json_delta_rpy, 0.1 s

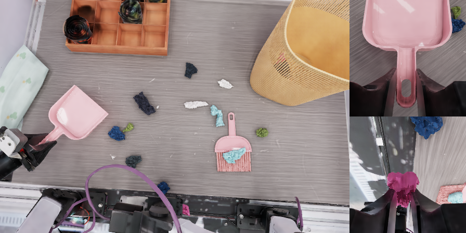R 26 -15 88, -1 -1 -100, 100 1 -1, 18. L 187 361 112, 72 -52 -46, -59 -81 0, 25. Camera 161 -1 751, 18 1 -98, 7 -100 0

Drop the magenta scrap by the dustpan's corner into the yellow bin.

{"right": {"position": {"x": 10.6, "y": -9.8, "z": 16.3}, "rotation": {"roll": 1.5, "pitch": -1.3, "yaw": -3.0}, "grip": 0.14}, "left": {"grip": 0.00}}
